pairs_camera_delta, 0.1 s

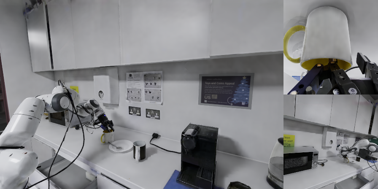R -264 321 1211, 60 77 -22, 48 -12 87, 42. Camera 551, -2 -99 -13

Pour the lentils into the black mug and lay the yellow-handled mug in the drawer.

position x=+0 y=+0 z=+1 rotation rx=-0.1 ry=+0.0 rz=+0.0 grip=-1
